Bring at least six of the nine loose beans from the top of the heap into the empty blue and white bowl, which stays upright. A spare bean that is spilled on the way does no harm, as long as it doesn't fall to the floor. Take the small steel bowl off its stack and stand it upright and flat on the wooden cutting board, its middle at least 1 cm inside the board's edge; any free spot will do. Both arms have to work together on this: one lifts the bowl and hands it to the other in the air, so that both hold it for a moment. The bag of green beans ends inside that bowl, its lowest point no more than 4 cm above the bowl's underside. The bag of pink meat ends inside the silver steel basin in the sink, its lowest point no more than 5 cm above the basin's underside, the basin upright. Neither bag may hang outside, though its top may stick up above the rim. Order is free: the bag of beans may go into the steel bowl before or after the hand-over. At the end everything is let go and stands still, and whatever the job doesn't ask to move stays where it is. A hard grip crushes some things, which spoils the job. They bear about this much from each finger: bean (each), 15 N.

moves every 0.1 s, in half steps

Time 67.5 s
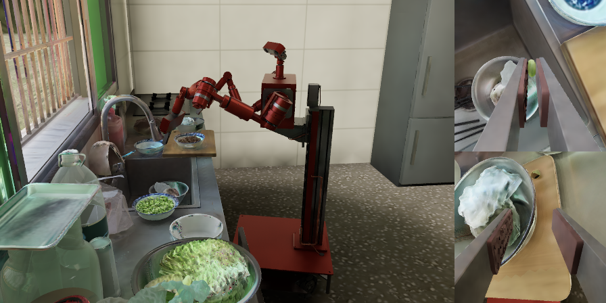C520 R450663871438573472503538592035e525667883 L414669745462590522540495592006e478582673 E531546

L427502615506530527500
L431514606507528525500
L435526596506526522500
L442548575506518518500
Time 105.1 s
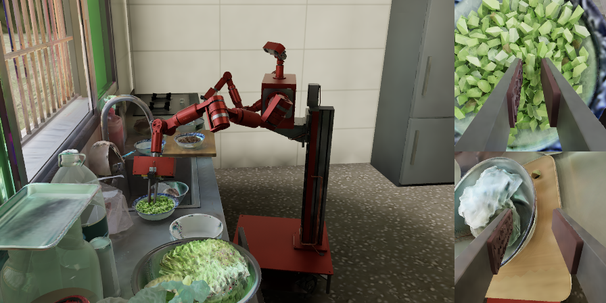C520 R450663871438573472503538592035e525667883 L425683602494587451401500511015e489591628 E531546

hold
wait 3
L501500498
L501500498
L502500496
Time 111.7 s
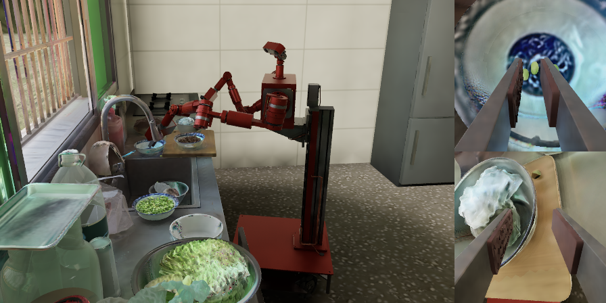C520 R450663871438573472503538592035e525667883 L393682772451578540562499579014e474606692 E531546

L541430455492494492500
L556422439493490491500
L565444413492480483500
L574470392491472475500
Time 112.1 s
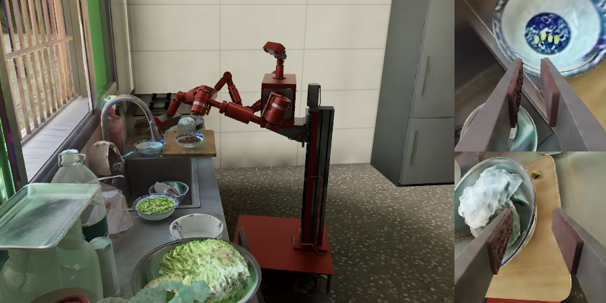C520 R450663871438573472503538592035e525667883 L406671757456585529552497586014e475589679 E531546

L573484385494468473500
L575494384493470475500
L575498386493470475500
L575498386494470473500
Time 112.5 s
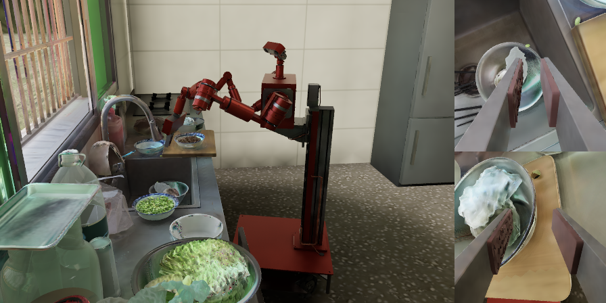C520 R450663871438573472503538592035e525667883 L421670736467593518533494594014e478581666 E531546

L578498383492470473500
L577498385494468473500
L572500383494468473500
L567500378492468473500
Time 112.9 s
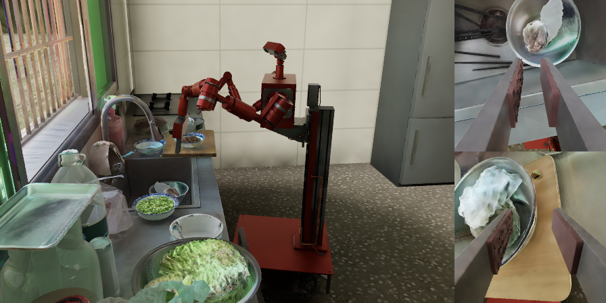C520 R450663871438573472503538592035e525667883 L439670707487599505506495600014e484577648 E531546

L554498373493468475500
L543498368495468476500
L523498364494470493500
L510498363493474510500
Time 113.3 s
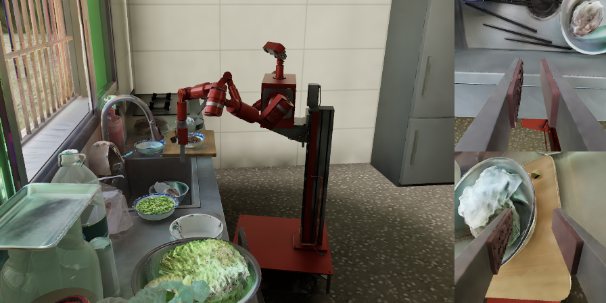C520 R450663872438573472503538592035e525667883 L447670679496600499483501599014e492579631 E531546

L493496362495478517500
L480494363495478517500
L474496367496478516500
L468496365496476516500
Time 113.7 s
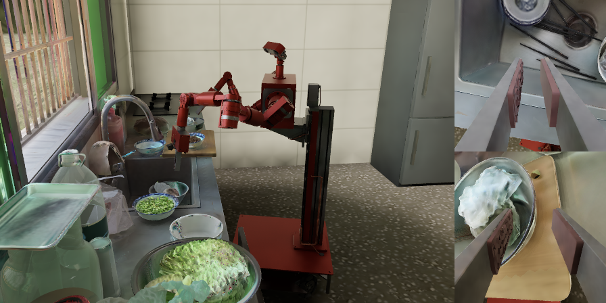C520 R450663872438573472503538592035e525667883 L442669650484599493467501594014e505586614 E531546

L469500363495476517500
L472504366493478517500
L475514374495480513500
L478522382496480514500
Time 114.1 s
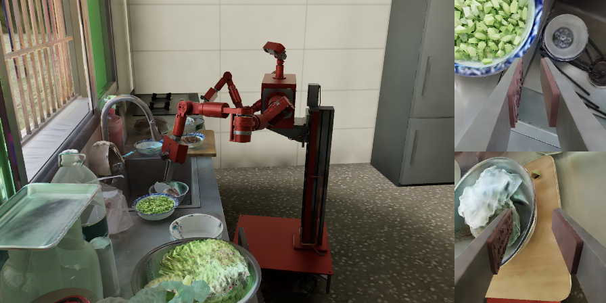C520 R450663871438573472503538592035e525667883 L436671622475596485452501588014e515596604 E531546

L485522407497484512500
L489520428497488507500
L494512463498494504500
L499504491
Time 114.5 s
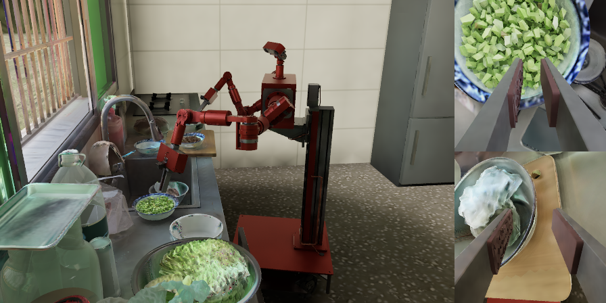C520 R450663871438573472503538592035e525667883 L434674609471594481445500584014e519602601 E531546

hold
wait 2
L497518497
L492536492500498500500
L494536493
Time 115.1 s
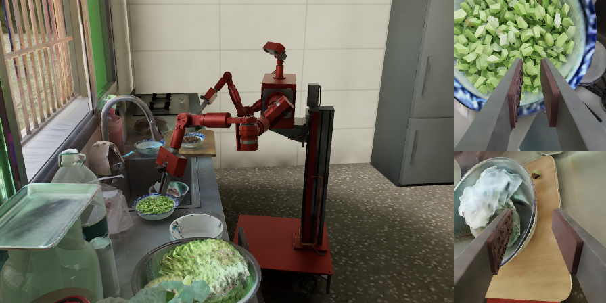C520 R450663871438573472503538592035e525667883 L433678609471594482445499584014e519602601 E531546

L495528496
L494518498
L497512497
L498508499
